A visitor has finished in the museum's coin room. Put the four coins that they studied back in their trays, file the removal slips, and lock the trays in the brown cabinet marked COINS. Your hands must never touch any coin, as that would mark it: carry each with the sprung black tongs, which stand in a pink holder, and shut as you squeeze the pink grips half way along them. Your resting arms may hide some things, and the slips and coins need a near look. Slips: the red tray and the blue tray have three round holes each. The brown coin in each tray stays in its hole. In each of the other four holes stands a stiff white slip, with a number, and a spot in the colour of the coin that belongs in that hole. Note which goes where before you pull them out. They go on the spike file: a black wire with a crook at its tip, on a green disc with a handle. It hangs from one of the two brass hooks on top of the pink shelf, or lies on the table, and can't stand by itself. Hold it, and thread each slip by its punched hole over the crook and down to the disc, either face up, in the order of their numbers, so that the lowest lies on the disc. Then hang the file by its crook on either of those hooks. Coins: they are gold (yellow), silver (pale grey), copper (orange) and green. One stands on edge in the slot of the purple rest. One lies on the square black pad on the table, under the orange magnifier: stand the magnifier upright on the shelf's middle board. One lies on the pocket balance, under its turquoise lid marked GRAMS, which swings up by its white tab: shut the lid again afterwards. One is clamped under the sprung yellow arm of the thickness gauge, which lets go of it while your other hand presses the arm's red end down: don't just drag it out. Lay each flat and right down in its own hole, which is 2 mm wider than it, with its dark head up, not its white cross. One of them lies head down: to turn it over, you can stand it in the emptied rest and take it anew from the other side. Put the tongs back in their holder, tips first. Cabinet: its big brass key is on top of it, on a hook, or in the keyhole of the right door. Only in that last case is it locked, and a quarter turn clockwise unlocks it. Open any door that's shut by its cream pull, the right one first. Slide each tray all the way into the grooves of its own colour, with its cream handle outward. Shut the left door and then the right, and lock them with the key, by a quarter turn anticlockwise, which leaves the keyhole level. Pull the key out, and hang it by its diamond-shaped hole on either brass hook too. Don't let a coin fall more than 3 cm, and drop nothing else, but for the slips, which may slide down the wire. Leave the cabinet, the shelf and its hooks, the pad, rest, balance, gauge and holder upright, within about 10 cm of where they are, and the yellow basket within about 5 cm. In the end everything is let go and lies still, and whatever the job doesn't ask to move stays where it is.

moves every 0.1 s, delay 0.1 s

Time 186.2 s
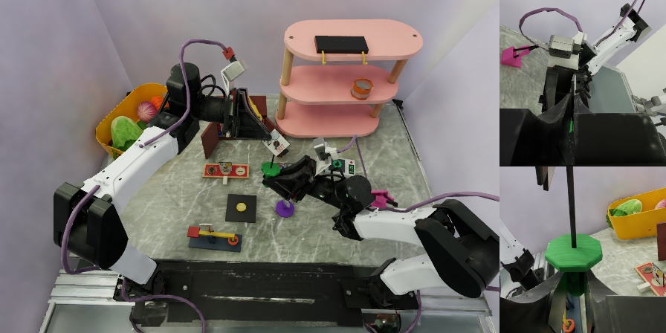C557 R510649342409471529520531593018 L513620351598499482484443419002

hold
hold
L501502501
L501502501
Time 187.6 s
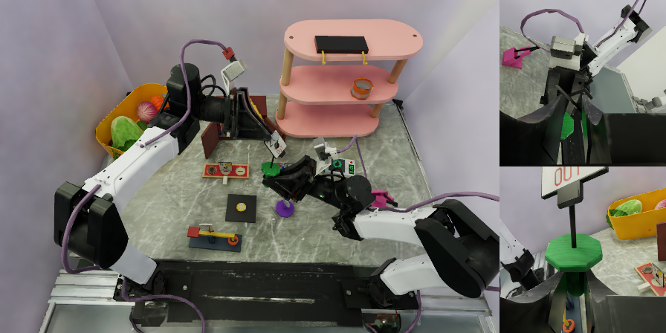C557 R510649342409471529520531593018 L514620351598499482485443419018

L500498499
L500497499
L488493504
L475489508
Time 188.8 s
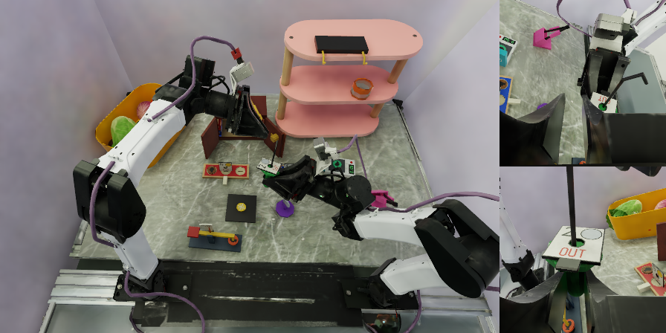C557 R510649342409471529520531593018 L514635363597520484495453412020

L516540512511502514505
L517540514511502514500
L518541516511502514500
L517539517511502514500
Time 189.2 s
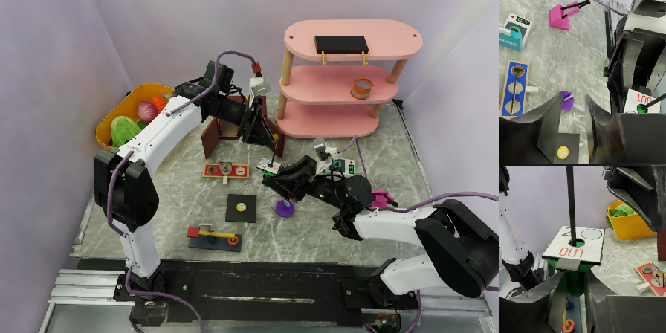C557 R510649342409471529520531593018 L519648367593535485500462407025

L518540517511502514500
L518539518512502514500
L518537518512501513500
L518537518512501513506
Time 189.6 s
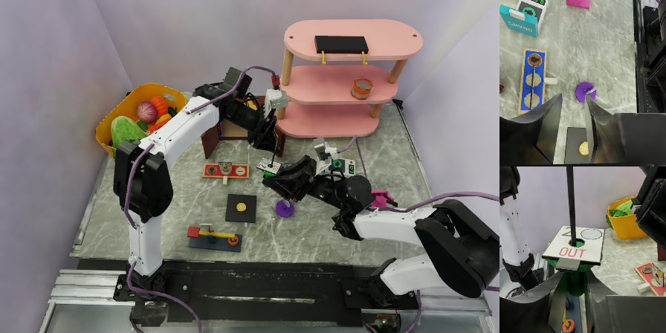C557 R510649342409471529520531593018 L524661371586550488503472404025

L519537519512501513506
L520535521512501512505
L521536522512501512500
L520535521511501512500
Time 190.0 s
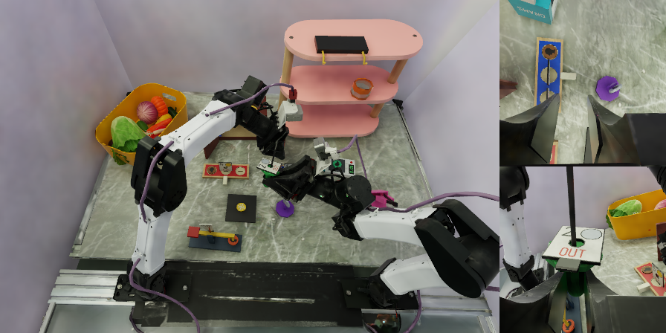C557 R510649343409471529520531593018 L529673376578562492504482402031

L518531520511501510500
L515522516509501508500
L512518512508501506500
L511513511507501503500
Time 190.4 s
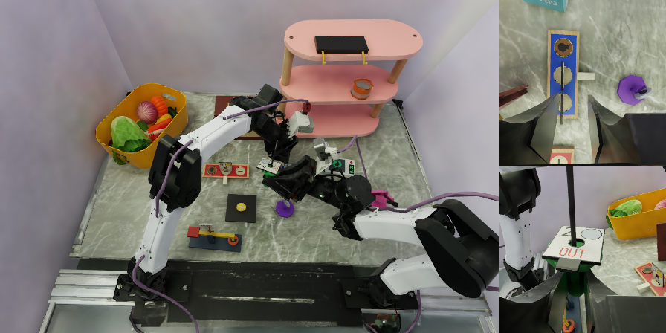C557 R510649343409471529520531593018 L532683380570571497505491401031

L510512508505501502500
L511510508504501501500
L512509508504501500500
L512506507504501499500
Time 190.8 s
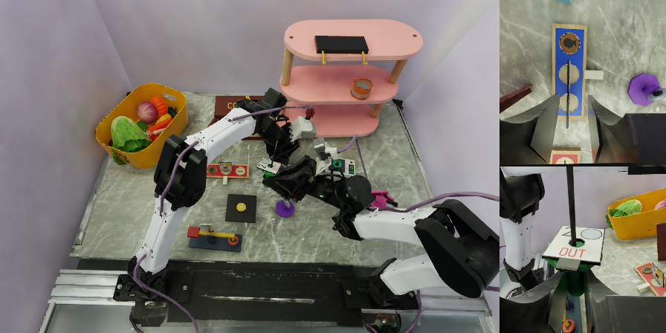C557 R510649342409471529520531593018 L532687381567574498505494400031

L512505506504501499500
L513504507505501498500
L513505507504501498500
L513503506504501497500
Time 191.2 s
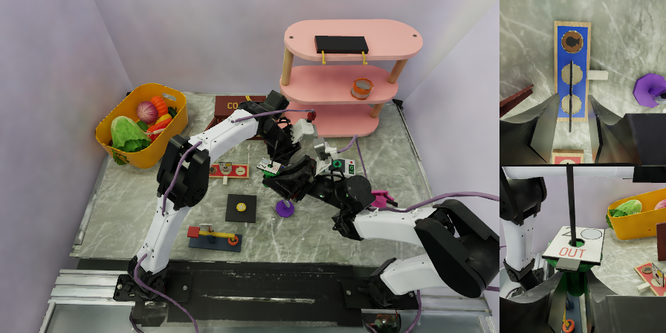C557 R510649342409471529520531593018 L533690382565576500505496400031

L512501505503501497500
L511499504503501497500
L511499503502501497500
L511499503502501497500
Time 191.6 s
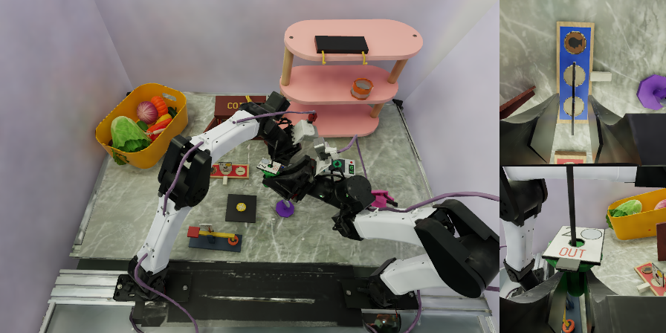C557 R510649342409471529520531593018 L533690383565576501505497400031

L511499503502501497500
L510498503501501497500
L508497502501500497500
L505496502
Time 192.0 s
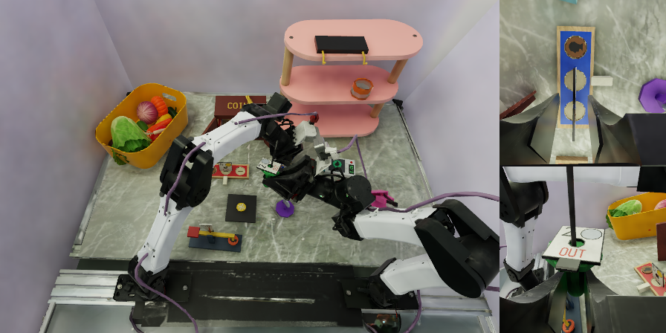C557 R510649343409471529520531593018 L535691383566575501504499400031

L502496500
L500498498
L500498497
L499499497
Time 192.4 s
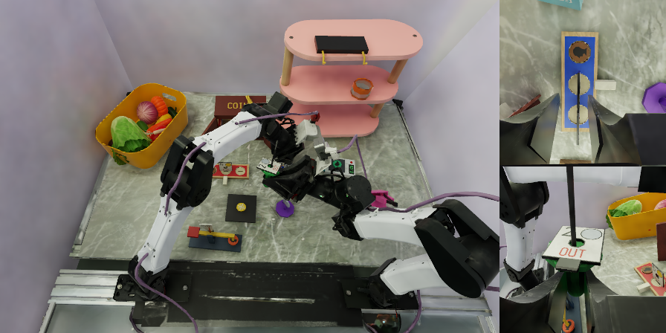C557 R510649343409471529520531593018 L536691384566575502504500400031

L499499497
L499499497
L499499498
L499499498
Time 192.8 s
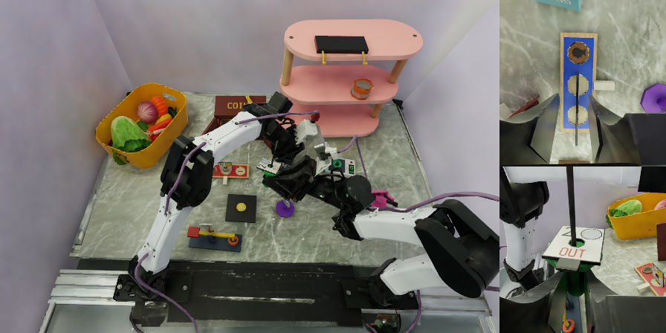C557 R510649343409471529520531593018 L536690384567574502504499400031

L499499498
L498499498
L498499499
L501509498500501500495
L503519498500501500495
L504520498500501500493
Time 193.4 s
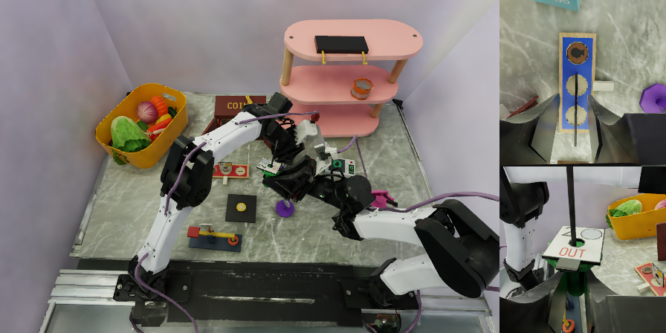C557 R510649343409471529520531593018 L536692383567575501504497400027

L506516500
L507510502501501499494
L506511501
L503511500500500500494
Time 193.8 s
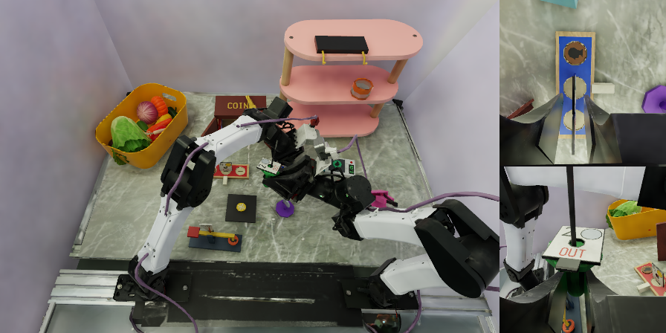C557 R510649343409471529520531593018 L537694383567574501503499400020

L502512500
L502511499
L502508500
L502508500
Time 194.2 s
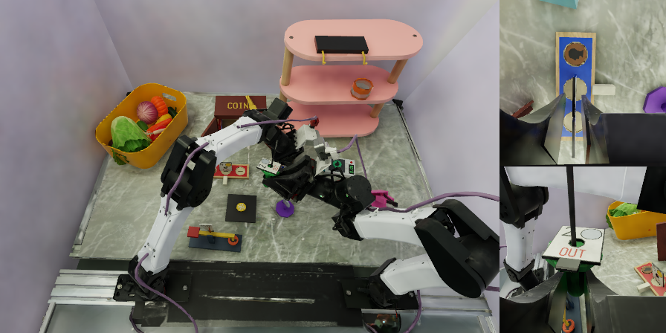C557 R510649343409471529520531593018 L537695383568574501504499400017

L502509499
L502509499499501501484
L501508499499500501484
L500507500499500501491
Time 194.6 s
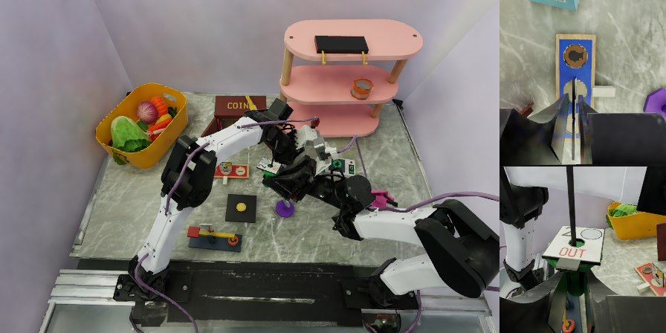C557 R510649343409471529520531593018 L538695383568573501503499400006

L500507500
L500507500
L500507500
L499503500
L499499500
L499494500
L499489500
L499480500
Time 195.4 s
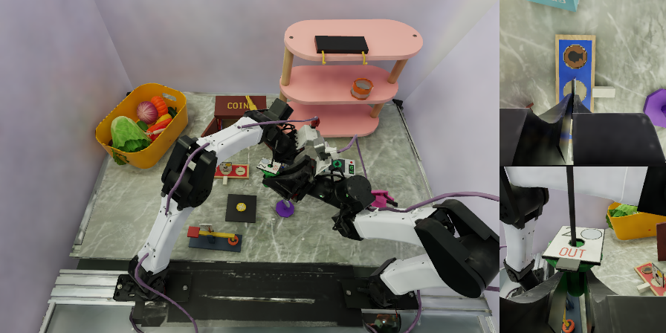C557 R510649343409471529520531593018 L538695383568574501503498400002

L499472499
L496451496
L493431493501500498500
L486418487501499495500
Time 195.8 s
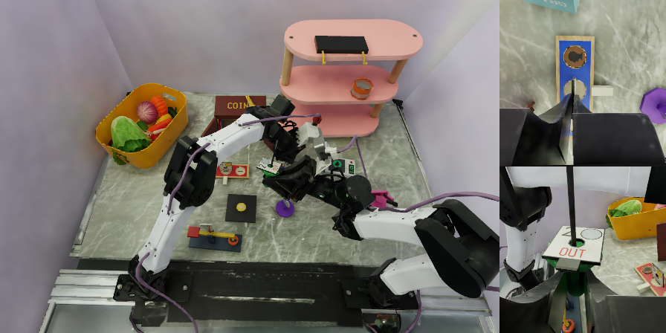C557 R510649343409471529520531593018 L538689383567574500503497400002

L479414480501498493499
L479428480500498493499
L478418478502497490499
L474416477502497489499
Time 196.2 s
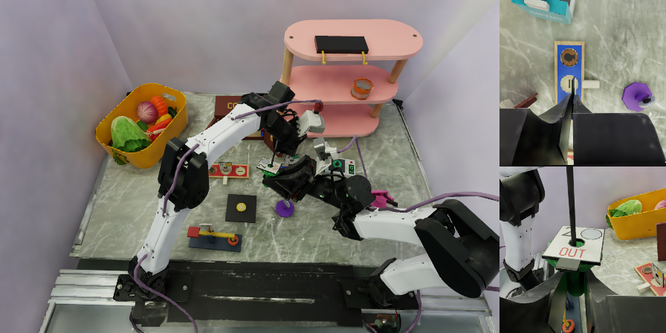C557 R510649343409471529520531593018 L537674379571571501503498400002

L475435481500497492499
L474430479500497491499
L473427476500497489499
L471418471500497487499
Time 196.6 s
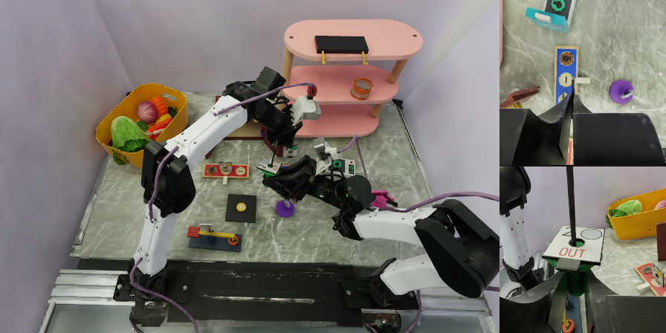C557 R510649343409471529520531593018 L532661376575566501506496400002

L475428475501498488499
L474424473502498486499
L475425471501499485499
L472422467500499483499
